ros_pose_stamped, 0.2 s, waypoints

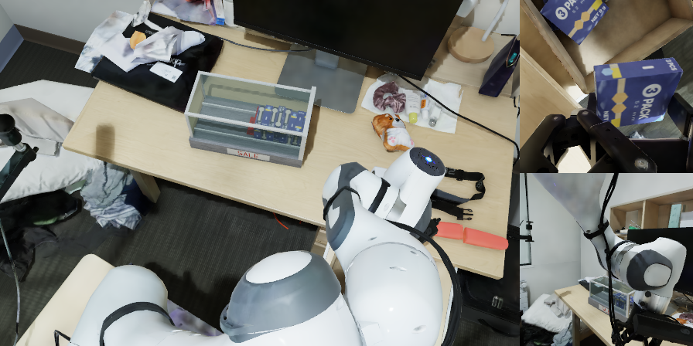R 414 -289 102, -22 14 -97, -82 51 26, 68. Camera 49 -212 1122, 39 17 -90, 40 -92 0
pose: {position: {x: 0.4135, y: -0.2892, z: 0.1019}, orientation: {x: 0.479, y: -0.868, z: -0.116, w: 0.062}}
gripper: {position: 0.0683}

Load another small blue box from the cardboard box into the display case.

pose: {position: {x: 0.4185, y: -0.2918, z: 0.1018}, orientation: {x: 0.443, y: -0.884, z: -0.131, w: 0.074}}
gripper: {position: 0.0676}
